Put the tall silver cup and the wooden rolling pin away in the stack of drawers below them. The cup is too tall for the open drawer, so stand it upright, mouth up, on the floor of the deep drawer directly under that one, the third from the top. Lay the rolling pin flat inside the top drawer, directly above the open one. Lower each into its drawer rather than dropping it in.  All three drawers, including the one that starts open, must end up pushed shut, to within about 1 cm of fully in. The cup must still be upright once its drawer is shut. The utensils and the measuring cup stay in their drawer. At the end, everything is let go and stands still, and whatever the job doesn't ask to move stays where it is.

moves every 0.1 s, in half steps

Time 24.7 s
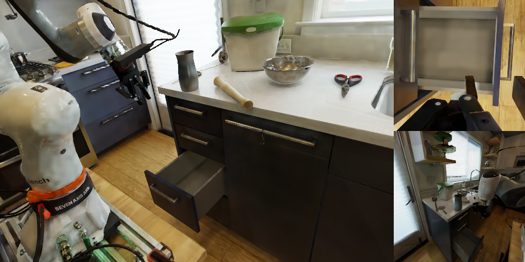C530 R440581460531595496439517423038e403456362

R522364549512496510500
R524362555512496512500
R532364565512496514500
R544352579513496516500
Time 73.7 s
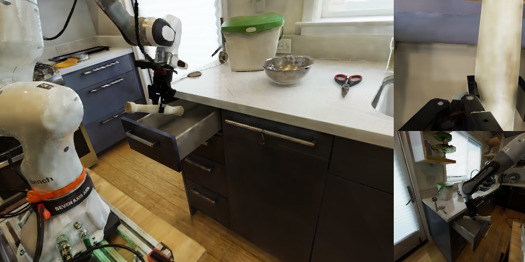C530 R447598462470588462421500561035e423470400

R526568553502510500490
R528568555504510498490
R540550565514510492490
R548532574522508485490
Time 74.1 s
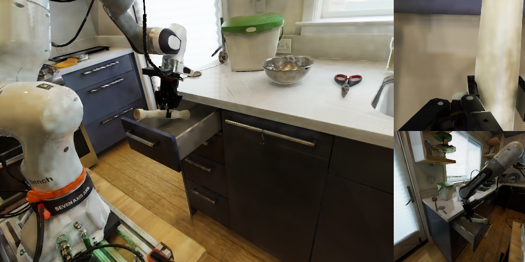C530 R453607469473590465422501563035e426476407

R554510578531508479490
R554494576535506475490
R542512557535506473490
R529532535533504471490
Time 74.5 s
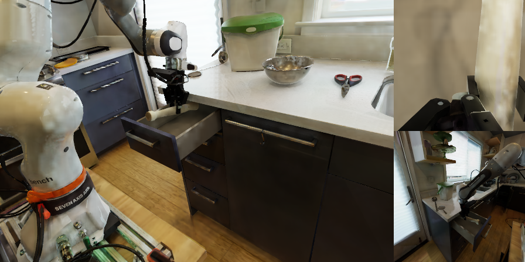C530 R461610482484597482424499565035e426477408

R510554506529502475490
R492564488525502479490
R487550480516502485490
R489544480512502488490
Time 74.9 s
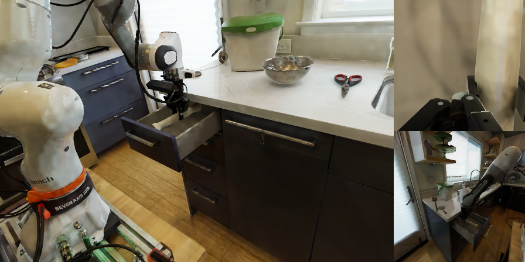C530 R462619483494600493424499565035e425477408

R491536484512502488490
R494534488510502490490
R494532488508502492490
R494526490506502494490
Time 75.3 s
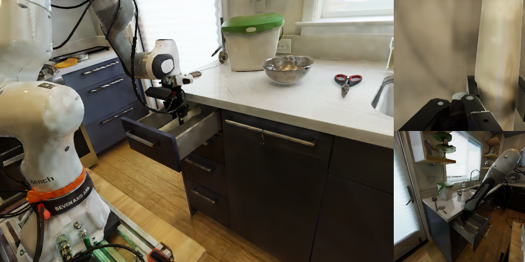C530 R462624482498600498424500565035e425477409

R494522492506502494490
R494520492504502496490
R494520492
R494520494
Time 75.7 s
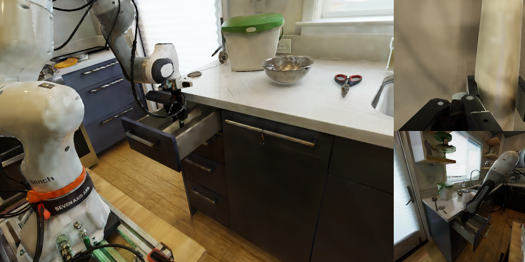C530 R462627482499600499424500564035e425478410

R494518494
R494512496
R494508496
R492504498
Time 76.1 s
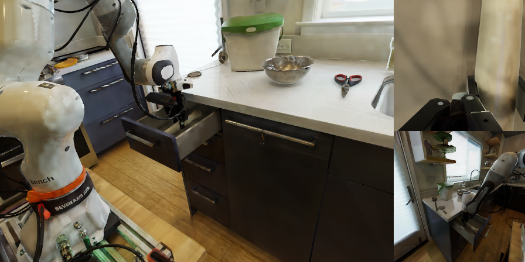C530 R462629482499600499424500564035e425479411

R492504498
R492504498
R492504498
R494504496
R494504494
R494504494
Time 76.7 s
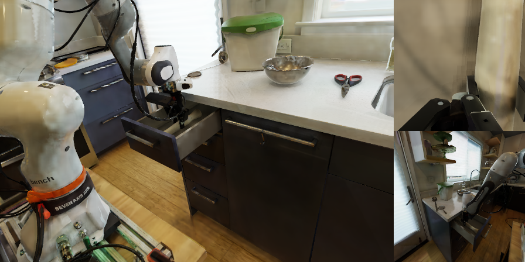C530 R462629482500600500424500565035e425479411

R494504494
R494504494
R494504494
R494504494
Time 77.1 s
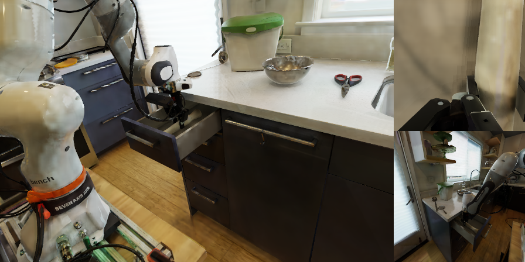C530 R462629482500600501424500565035e425479411

R494504494
R494504494500500500521
R494504494500500500521
R494504494500500500521
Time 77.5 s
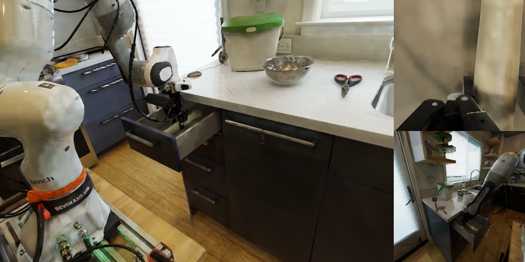C530 R461629482500600501424500565047e425479411

R500500496500500500514
R508496502500500500505
R510494504
R510494504
R510494504
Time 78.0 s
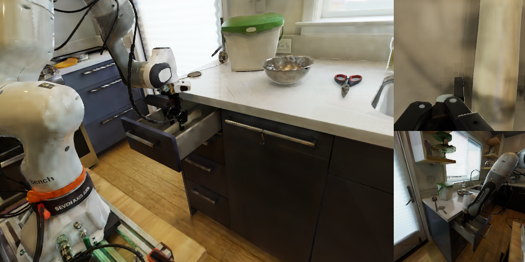C530 R460630481500600500424500566057e425479411

R510494504
R508494502
R504496502
hold
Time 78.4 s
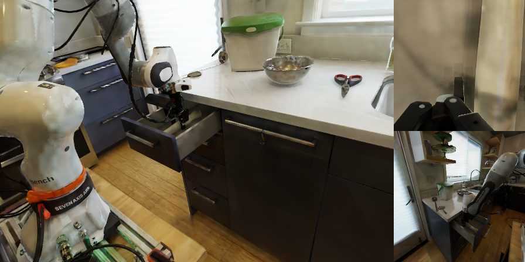C530 R462629482500600501425499566057e425479411

R498474496
R496450494
R490410488
R483376481
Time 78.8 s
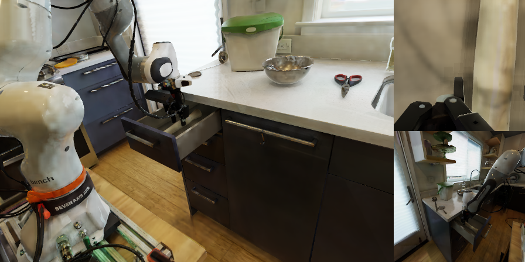C530 R462625483501600501424500565057e424477409

R463358461496500504500
R442352440494502504500
R417366415492502506500
R399382401492502506500
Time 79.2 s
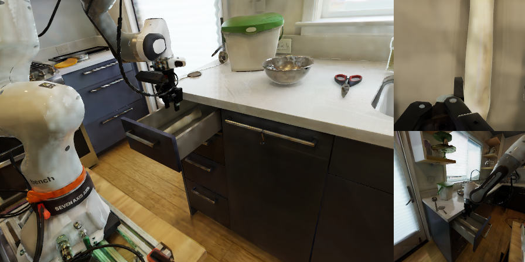C530 R459605480499600500424500565057e420467395

R395416397492502508486
R399444399492502508486
R405464403490502508490
R428482426492502506500
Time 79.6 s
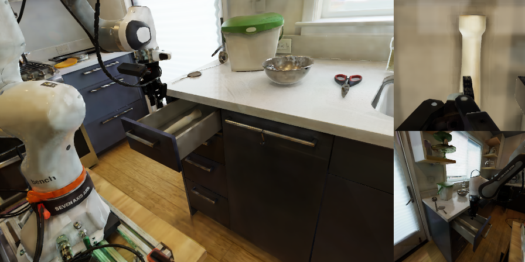C530 R445594466495600495424500565043e414459379

R428492432492502508488
R426498432492502508488
R416500425490502510490
R426498440492502508500
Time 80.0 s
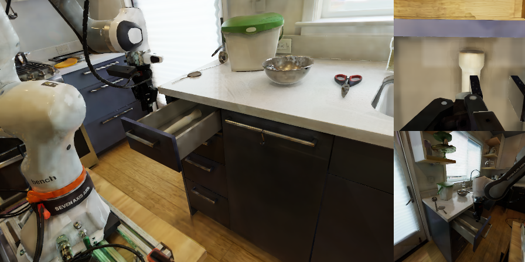C530 R437594458493599491423501564031e412458372

R422496437494502510488
R418496435494504510488
R408498427492504512491
R424498440494504510500
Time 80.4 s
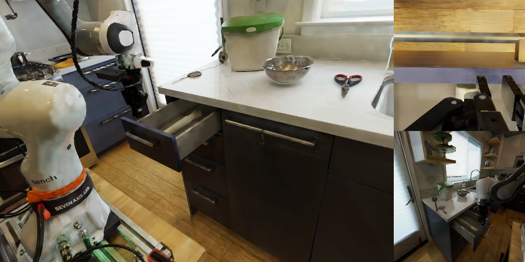C530 R428594450490599486423501564019e411457367

R422500439494504510488
R418502435494504512488
R410504429492504512491
R426502442494504510500
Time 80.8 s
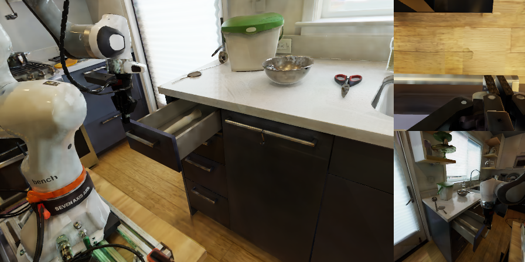C530 R419595442487598483423501564007e409456362

R434524450494504508493
R441546456496504508493
R445562460496504508493
R463582481498504506500
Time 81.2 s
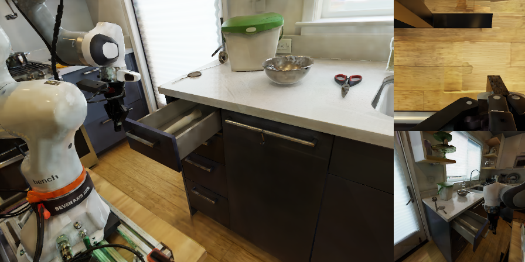C530 R413600435484597480423501564000e409456362

R478596499500504504500
R490596510
R507580528
R521560543
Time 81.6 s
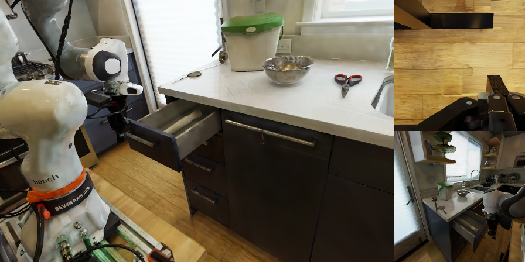C530 R413611435484597480424501565000e410458373

R528538555
R534522559
R542516563506502500500
R548516566510502496500
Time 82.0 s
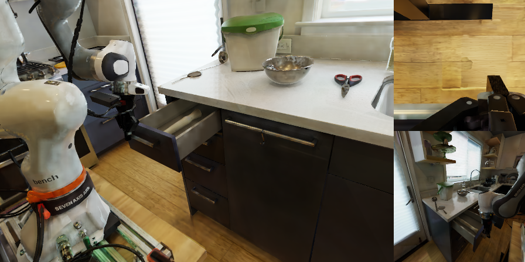C530 R417613442484597480424500565000e411459380

R556516572516500491500
R569516586524500485500
R577516596529500481500
R581516599531500479500
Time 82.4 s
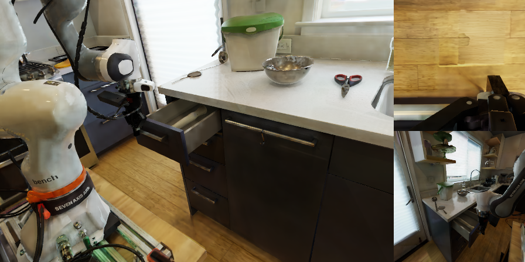C530 R425614451490599491424499565000e412461384

R583516599531502477500
R581518599531502477500
R562516576523502483500
R562516576523502483500
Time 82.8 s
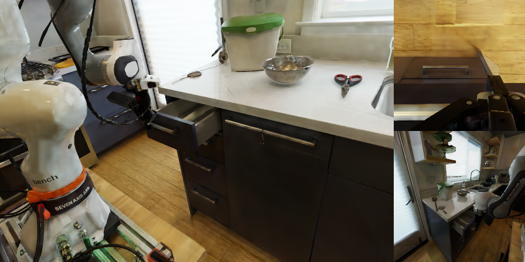C530 R435615462500600504423497564000e414462388

R565516580525502483500
R573514588529504481500
R560512574522504485500
R564514578522502485500
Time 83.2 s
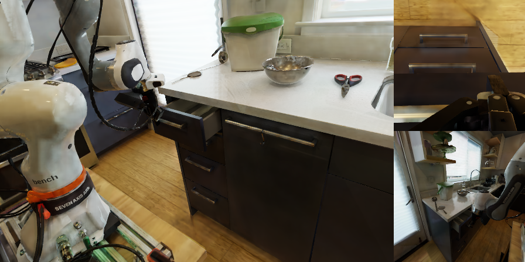C530 R443616471507599515423496564000e415465393

R565512582525502483500
R571512592529502481500
R558512578525502483500
R560512580520502485500
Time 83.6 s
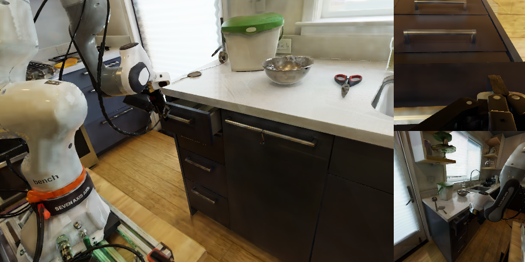C530 R451617480514595526423494563000e416469399

R561510584520500485500
R565508588520500487500
R565506586516500489500
R561504582512500490500
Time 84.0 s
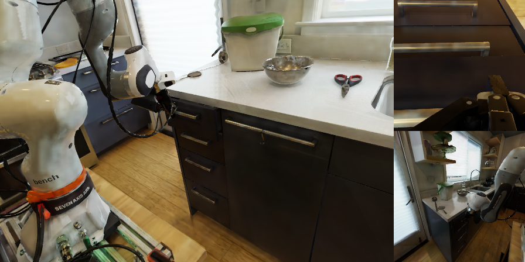C530 R458617488519593532422494563000e417473405

R556502574510500494500
R548502566508500496500
R542502557506500496500
R536502551
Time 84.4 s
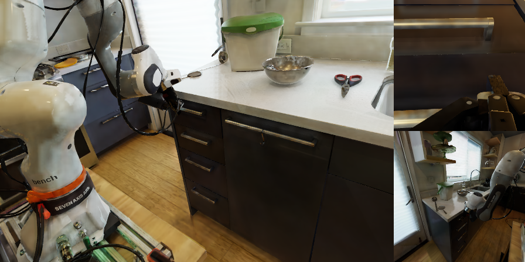C530 R463618494521592534423494563000e420476408

R527502541
R521500535
R506488514498500502500
R488480494494502506500
